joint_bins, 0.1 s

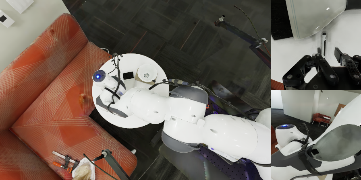R joints 28 72 -16 -71 24 139 -43, 681 183 43, -3 -2 -100, -71 70 1, 39. Camera 414 239 998, 15 -18 -97, -77 -64 0

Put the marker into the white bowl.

128 130 128 130 128 128 128 115
